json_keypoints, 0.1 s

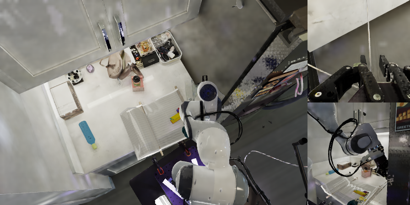R 359 -339 177, 27 -39 -88, 80 -41 43, 28. Camera 92 186 1379, 28 -19 -94, -56 -83 0
{"arm": {"points": [326.3, -291.3, 282.0, 339.4, -328.7, 166.2, 377.9, -348.5, 187.0]}}

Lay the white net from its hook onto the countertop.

{"arm": {"points": [314.9, -261.4, 321.7, 328.3, -300.1, 206.4, 366.6, -319.5, 227.2]}}
